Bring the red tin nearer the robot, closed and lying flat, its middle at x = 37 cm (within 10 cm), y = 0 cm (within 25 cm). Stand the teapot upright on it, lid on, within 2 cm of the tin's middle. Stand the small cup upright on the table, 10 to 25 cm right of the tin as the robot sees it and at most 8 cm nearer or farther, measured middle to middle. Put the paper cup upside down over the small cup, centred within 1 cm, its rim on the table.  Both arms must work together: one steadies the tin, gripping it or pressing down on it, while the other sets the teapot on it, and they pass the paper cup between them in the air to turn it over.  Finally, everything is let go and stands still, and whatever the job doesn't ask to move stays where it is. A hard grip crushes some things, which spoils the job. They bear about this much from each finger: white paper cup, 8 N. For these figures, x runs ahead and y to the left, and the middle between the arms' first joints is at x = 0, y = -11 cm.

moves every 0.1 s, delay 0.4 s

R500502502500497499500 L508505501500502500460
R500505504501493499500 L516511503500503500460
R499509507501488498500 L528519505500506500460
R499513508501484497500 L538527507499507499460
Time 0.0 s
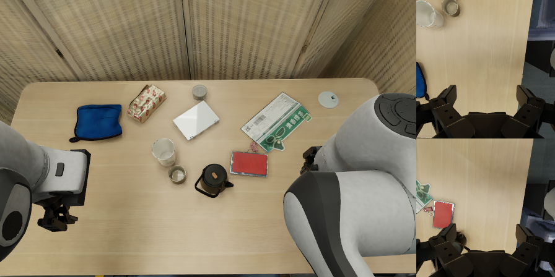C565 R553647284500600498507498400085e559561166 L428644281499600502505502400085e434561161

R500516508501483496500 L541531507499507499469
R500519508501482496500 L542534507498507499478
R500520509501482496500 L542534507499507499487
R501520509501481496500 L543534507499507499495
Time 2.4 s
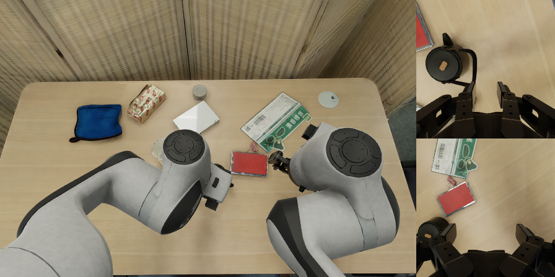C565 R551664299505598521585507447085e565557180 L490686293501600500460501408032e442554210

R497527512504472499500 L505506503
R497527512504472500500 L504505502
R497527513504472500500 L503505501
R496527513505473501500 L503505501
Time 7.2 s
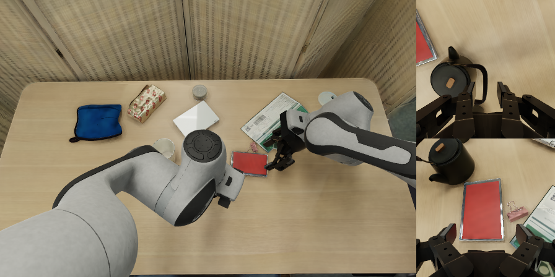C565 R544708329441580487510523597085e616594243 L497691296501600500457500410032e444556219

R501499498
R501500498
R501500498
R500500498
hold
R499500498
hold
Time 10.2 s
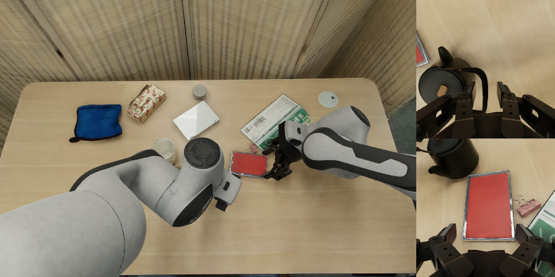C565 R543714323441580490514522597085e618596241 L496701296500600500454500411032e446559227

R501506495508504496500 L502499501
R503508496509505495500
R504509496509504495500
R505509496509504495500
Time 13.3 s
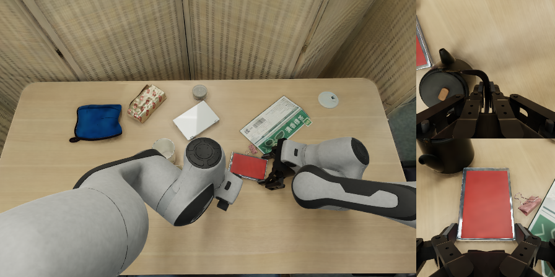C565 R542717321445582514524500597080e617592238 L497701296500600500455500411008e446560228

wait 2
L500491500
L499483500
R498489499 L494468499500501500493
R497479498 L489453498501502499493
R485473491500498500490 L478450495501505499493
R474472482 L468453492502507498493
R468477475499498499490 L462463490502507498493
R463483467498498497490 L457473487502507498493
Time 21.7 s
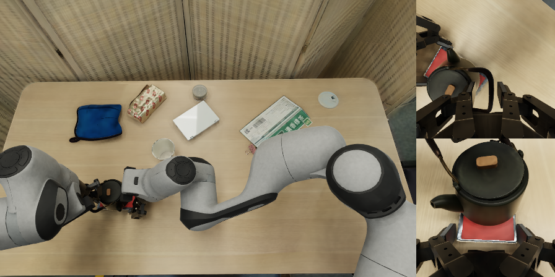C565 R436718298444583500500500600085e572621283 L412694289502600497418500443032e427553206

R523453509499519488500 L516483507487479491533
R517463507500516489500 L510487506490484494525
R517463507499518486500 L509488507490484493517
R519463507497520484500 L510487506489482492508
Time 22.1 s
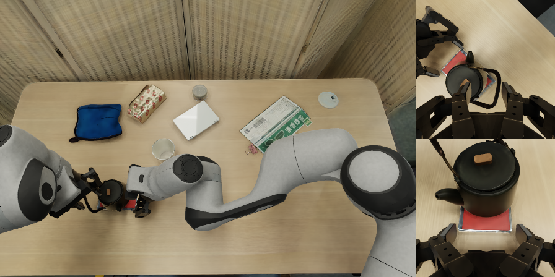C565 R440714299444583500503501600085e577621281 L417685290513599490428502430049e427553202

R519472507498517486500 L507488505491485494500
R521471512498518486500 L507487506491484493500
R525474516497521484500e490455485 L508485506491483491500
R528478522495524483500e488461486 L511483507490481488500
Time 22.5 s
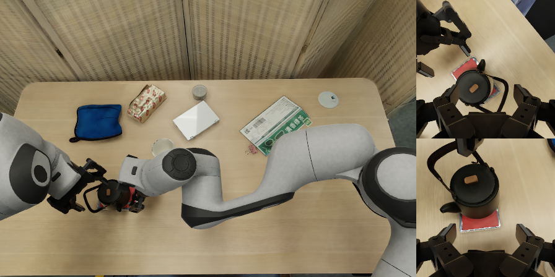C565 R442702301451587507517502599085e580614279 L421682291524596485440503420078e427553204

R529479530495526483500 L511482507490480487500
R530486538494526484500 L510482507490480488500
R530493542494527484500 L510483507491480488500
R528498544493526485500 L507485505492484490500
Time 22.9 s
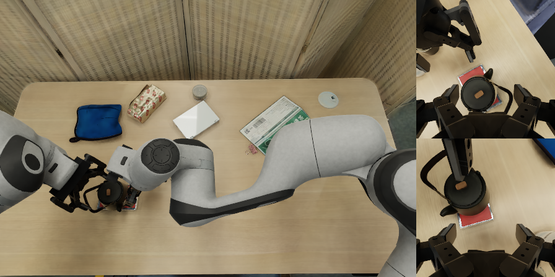C565 R445694303464593510532503595085e578605277 L425679292536592484453503412078e427553206

R524500541493524487500 L504487504494488493500
R519501535495520489500 L500490502495492495500
R516500531496518491500e482497503 L498491501495494497500
R513499526496516492500e484499503 L497492501496496498500
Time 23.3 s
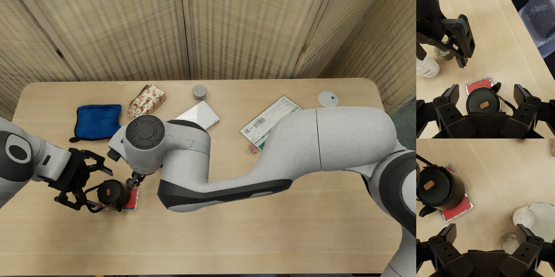C565 R454691314482598508555503583085e575600275 L430676294552585487472503404078e426553208

R511497522496514493500 L496493500496497499500
R507498519496512495500 L496493500496498500500
R505499516497511496500 L496493500496498500500
R503500513497510497500 L496494501497499500500
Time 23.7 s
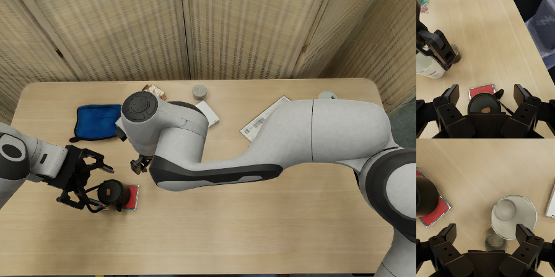C565 R459692322491599505567502575085e572600276 L431675295556582489477503403078e426553208

R503500511497509498500e494507505 L496497500
R503499511497509498500e495509505 L497499499
R503499512497509498500 L498501498
R501498512497508499500 L499501498
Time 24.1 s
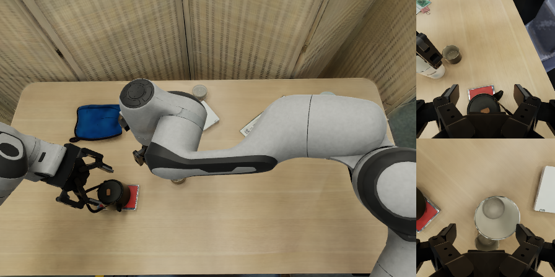C565 R462692327497600503572500569085e570601277 L431674295557582489479501402078e426553208

R499496509498507499500
R498495507499506500500
R497495504500505500500
R497494503500505500500
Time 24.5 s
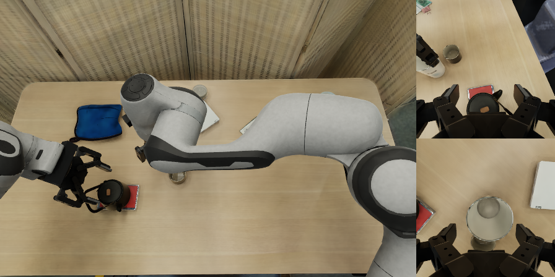C565 R464693329500600500576500565085e569603278 L430673295557581488479499402078e426554208

R497494503500505499500
R498494503500504499500
R498494503500503499500
R499495502
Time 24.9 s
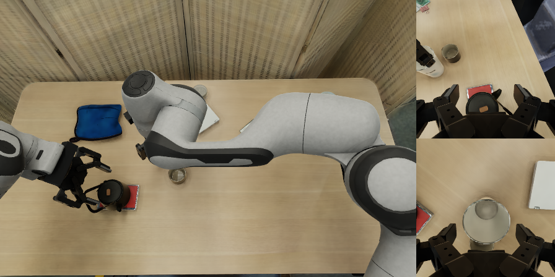C565 R464693330500600499577501564085e569604279 L430673295556582487479499402078e426554209

R500497501
R502498501
R502499500
R502499500
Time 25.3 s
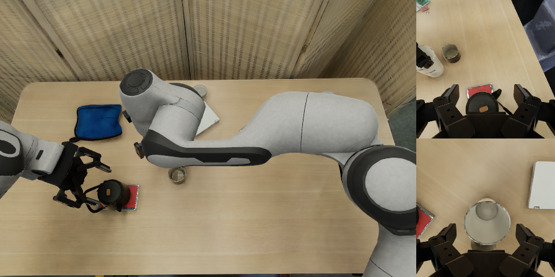C565 R463693331500600499579500562085e568604279 L430673295556582487479499402078e426554209

R502499500
R502499500
R502499500
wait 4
R501502499
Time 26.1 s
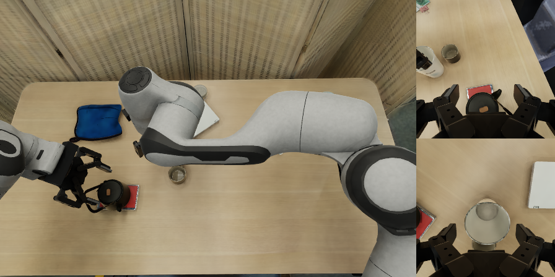C565 R462692331500600499579500561085e567604279 L430673295556582487479499402078e426554209

R501502499
R501502499
R501502499
hold
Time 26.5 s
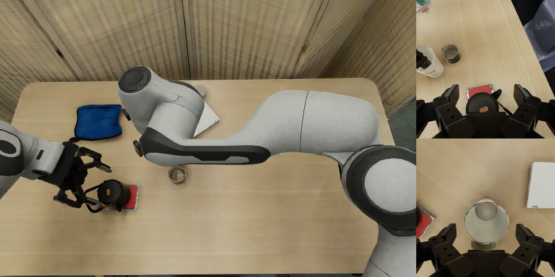C565 R463691331501600499579500561085e567604279 L430673295556582487479499402078e426554209

hold
hold
hold
hold
R498505503
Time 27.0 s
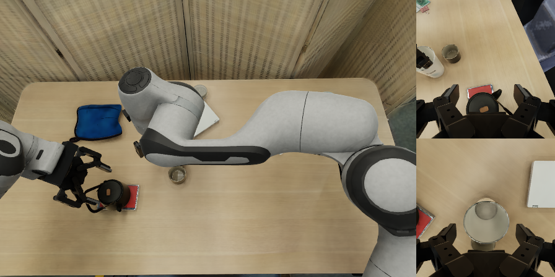C565 R463692331501600499579499561085e567604279 L430673295556582487479500402078e426554208

R496511504
R495519504
R494523505
R493520505e500522508
R493519506e502525509
R492517506501500503500
R492517504500501503500
R493517503500502503500
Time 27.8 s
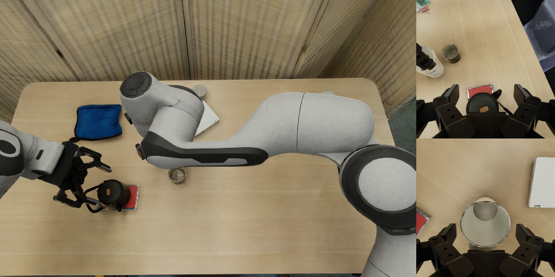C565 R464696330503600499579499561085e566604279 L430673295556582487479500402078e426554208

R494516503500502503500
R494516502500502503500e507528508
R494515501500502503500e508529507
R493513501500502503500
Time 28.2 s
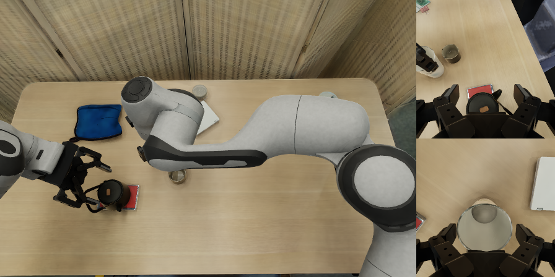C565 R464700331503600499578498562085e566607280 L430673295556582487479499402078e426554208

R493509500500502503500
R494505501500502503500
R495502501500502503500
R495501502500502503500
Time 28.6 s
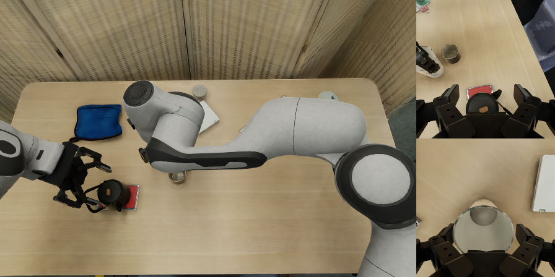C565 R464703331503600500578498562085e567609281 L430673295556582487479499402078e426554208

R495501502500502503500
R496503500499502503500
R497505499498501502500
R498505499
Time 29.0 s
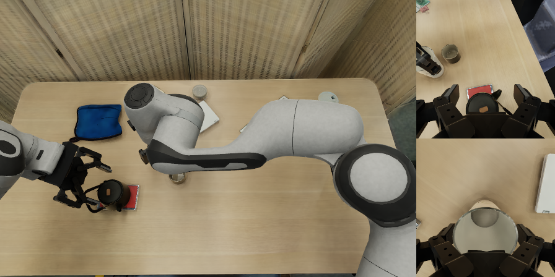C565 R464704331503600500578498562085e567611281 L430673295556582487479499402078e426553208

R499504499
hold
hold
R500497502
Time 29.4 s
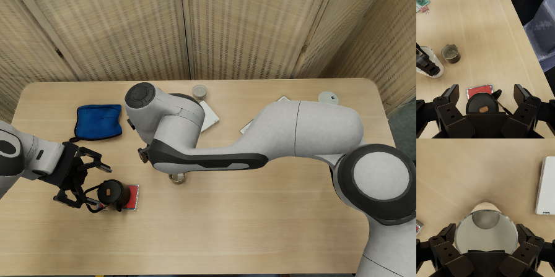C565 R463704331501600500579499561085e568613282 L430673295556582487479499402078e426553208

R500498502
hold
hold
hold
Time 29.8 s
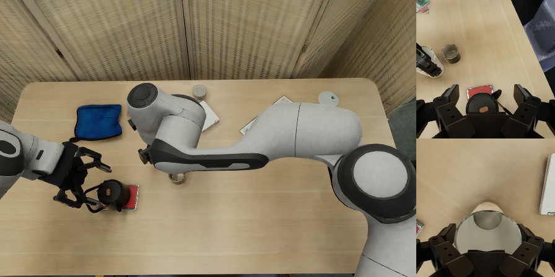C565 R463705331500600499579501561085e569616282 L430673295556582487479499402078e426553208

hold
R500500500501500499482
R500500500501500499482
R501500501501500499485
R502500501501500499495
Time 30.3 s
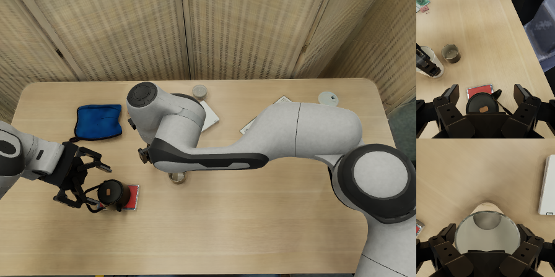C565 R463705331500600499579501561085e569616282 L430673295556582487479499402078e426553208

R502500502
R502500501
R502500501
hold
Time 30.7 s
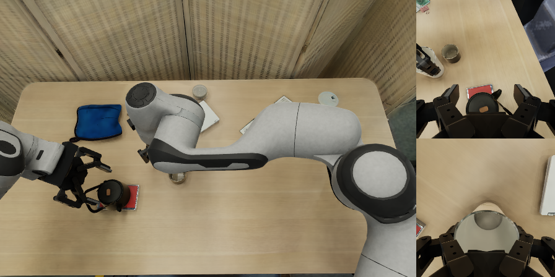C565 R462705330500600499579501561067e569615282 L430673295556582487479499402078e426553208

hold
hold
hold
R499490499
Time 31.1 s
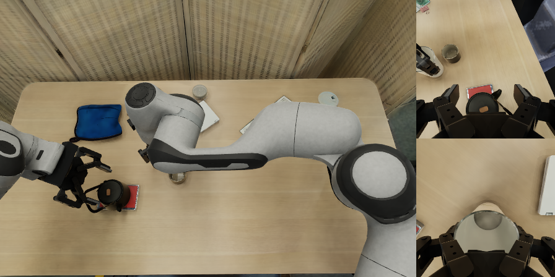C565 R463705331501600500579500561067e568615282 L430673295556582487479499402078e426553208

R499480499
R501466496497502505500
R503454492494504509500
R506458490493504509500
R513465486490505513500e539506492
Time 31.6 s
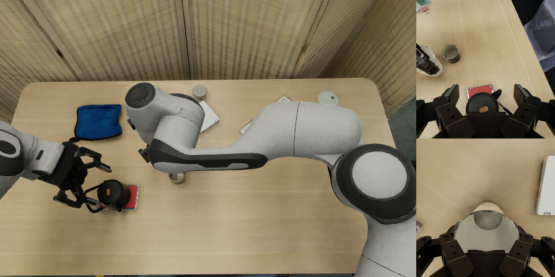C565 R463704331501600500579499561067e568614282 L430673295556582487479499402078e426553208

R516473480487506516500e549516490
R516478475485507521500
R513480474484508525500
R510481474484509529500
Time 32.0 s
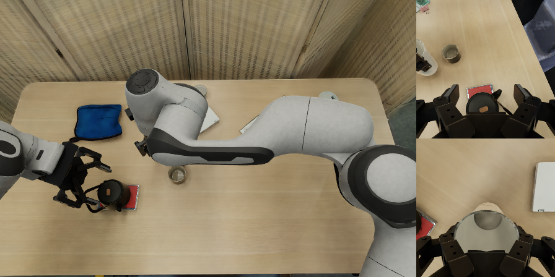C565 R462694332495600498581505558067e572612280 L430673295556582487479499402078e426553208

R507480473485510530500
R505477473486510532500 L503499501499499497500
R504474473487510532500e558540472 L507498502499498494500
R503471474487510533500e555537468 L514496504497496487500
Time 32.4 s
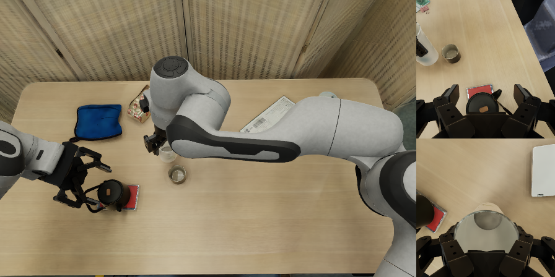C565 R468688329482598488584522550067e583613278 L430673295556582487479499402078e426553208

R505469475489510532500 L519494505496495481500
R507469476490509532500 L522493506495495477500
R507470477491509532500e547534460 L522494509495496475500
R507470477492509533500e544535458 L521493512496496474500
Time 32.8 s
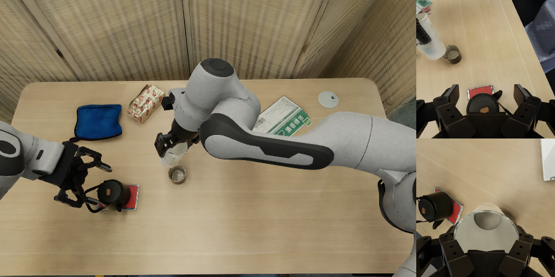C565 R471685324458588479581547537067e598621272 L431673295558581488480500402078e426554209

R508469478493509533500 L521493514496496473500
R509468478495510533500 L520493515497496472500
R509465479496510534500e536542453 L519493515498495472500
R508463479497510535500e532543451 L518493515499495472500
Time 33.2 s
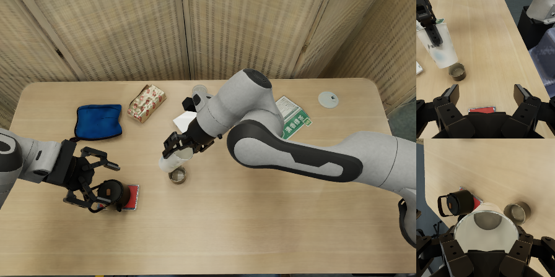C565 R474680319436573476570568522067e611628264 L439670295573567490488499401078e425554212

R509462480497510534500 L517493515500495472500
R511462481498511533500 L517492516501495472500
R511460482499511534500 L517492516501494472500
R511458483500511534500e516549448 L520492516502495473500
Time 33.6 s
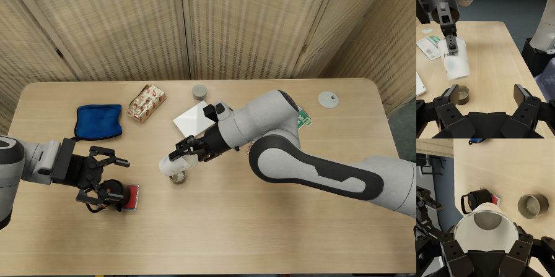C565 R478677314418553478552585510067e621636254 L447668298588546494494497400078e424556220

R511457485501511534500e513538452 L523493516503495475500
R508462490503509526500 L517495514503497481500
R506468494503507519500 L516497512503498486500
R504472497504506514500e504510483 L514496510504498489500
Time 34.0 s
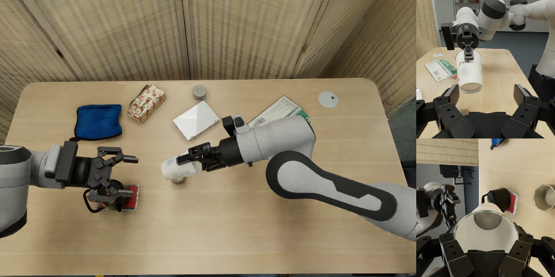C565 R481673309406530484531595501067e628644242 L454665300597523500500497400078e423559229

R503473499504505512500e503505487 L513495510504498491500
R504476499504504511500 L512495509504498492500
R505480499503504508500 L507496507504499493500
R505482499503503506500e504493492 L506497505504499494500
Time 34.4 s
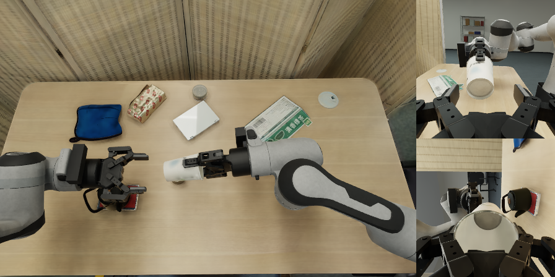C565 R484668305401510491511599497067e631650234 L461664302600508503503496400078e423562236

R505482500503503505500e504488494 L506498505503499495500
R505484500504503504500 L508498505503499495500
R505485500504502502500 L509498504503499495500
R504486499503502501500e504479498 L510499504503499496500
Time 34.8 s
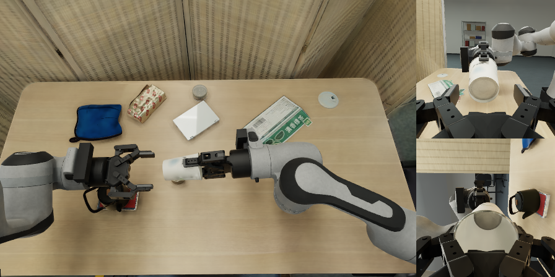C565 R483666305400504492504600497067e631651233 L464664303600504504504497400078e424563237

R503490499e503477500 L508499505503499496500
R502496499 L505499505504499497500
L503500505504499497500
R500502500 L501500505504499497500
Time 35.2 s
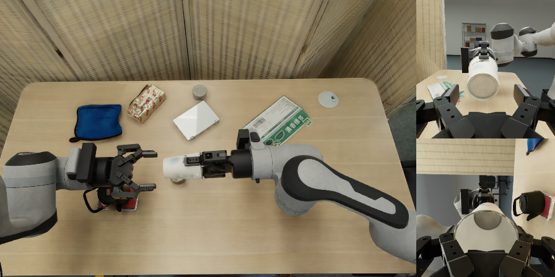C565 R484663305400500494501600498067e632648233 L466663303600503504504496400078e424563237

L501500505504499497500
R499499502 L501500505503499497500
R499499502 L501500504503499497500
R499499502 L501500503
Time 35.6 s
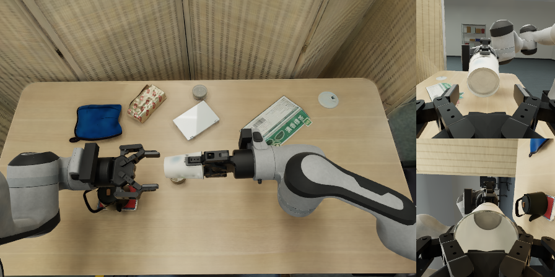C565 R485662305400501495501600500067e633643232 L468663303600502504504496400078e425563237

R499499502 L500500502
R499499502 L499499502
R499499502 L498499502
R499499502 L498498502
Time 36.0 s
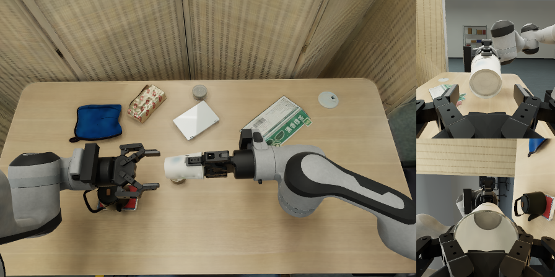C565 R485662305400501495501600500067e633643232 L468663304600501505505499400078e425563238

R499499502 L498499502
R499499502 L498499501
R499499502
R499499502
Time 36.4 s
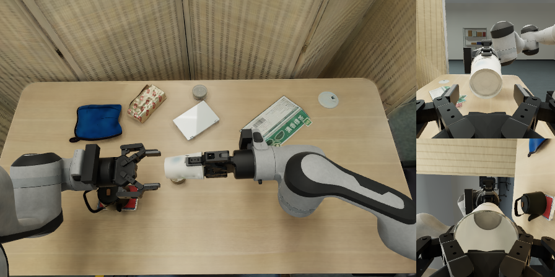C565 R485662305400501495501600499067e633643232 L468663304600499505505500400078e425564239

R499499502
R499499502
hold
hold
hold
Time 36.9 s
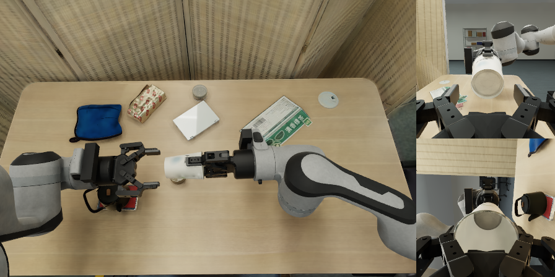C565 R485662305400501495501600499067e633643232 L468663305600499505505500400078e424564239

hold
hold
L507500499499501499500
L513501499499501497500
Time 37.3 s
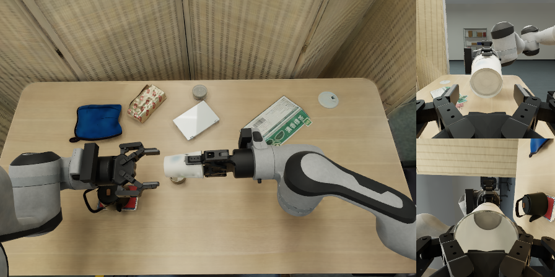C565 R485662305400500495500600499067e633643233 L468663305600499505505500400078e424564239

L518501499499501497500
L520501501
L520500503
L519500503
L514500503
L510502502500498501479
L506503502500498501479
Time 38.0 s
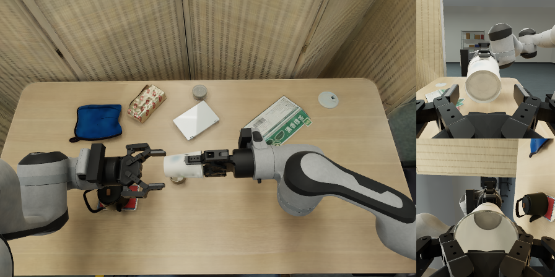C565 R485662305400500495500600499067e633644233 L472663304600497503503499400078e425565240

L504503502500498501483
L504503502500498501492
L504503502
L504503501
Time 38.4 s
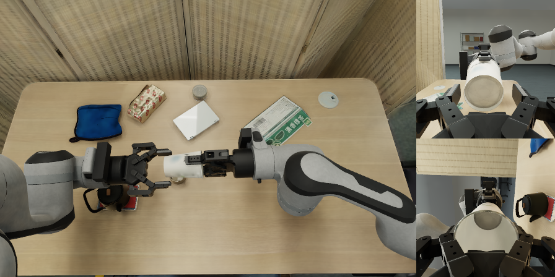C565 R485662305400500495500600499067e633644233 L475662304600495503502499400070e426565240

L503504500
L501503500
hold
L498500500
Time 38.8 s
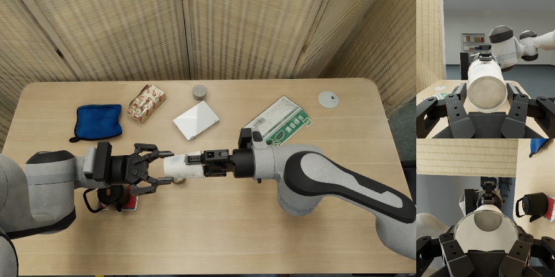C565 R485662305400500495500600499067e633644233 L476662305600495503503499400057e426565241

L498499500
L502499500
L506498499
L507498499
